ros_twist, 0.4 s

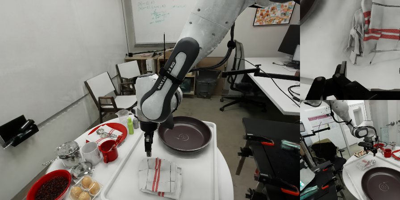R 607 -1 126, -1 10 -99, -23 97 10, 85. Camera 426 452 627, 30 -84 -45, -95 -30 -7

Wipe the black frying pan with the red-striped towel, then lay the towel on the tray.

twist: {linear: {x: -0.015, y: -0.002, z: 0.064}, angular: {x: 0.00, y: -0.01, z: -0.01}}
gripper: {position: 0.085}
